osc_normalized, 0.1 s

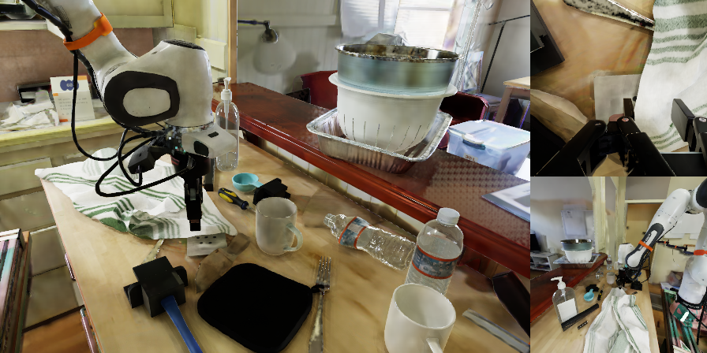R 431 8 56, 0 0 -100, 27 96 0, 41. Camera 279 -601 473, 40 80 -45, 90 -44 4

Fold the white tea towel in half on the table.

[0.000, 0.000, 0.000, 0.000, 0.000, 0.000, 0.08]
